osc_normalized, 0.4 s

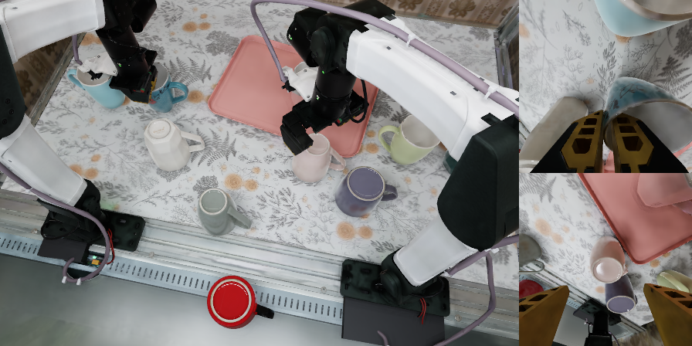R 229 -111 144, -1 0 -100, 73 -68 -1, 92. L 287 267 85, 1 0 -100, 100 1 1, 6. Camera -119 -67 701, 40 8 -91, 20 -98 0

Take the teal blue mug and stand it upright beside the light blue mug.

[-0.004, -0.003, -0.001, -0.003, 0.001, 0.004, -1.00, -0.002, -0.002, 0.003, 0.003, -0.005, 0.002, 1.00]
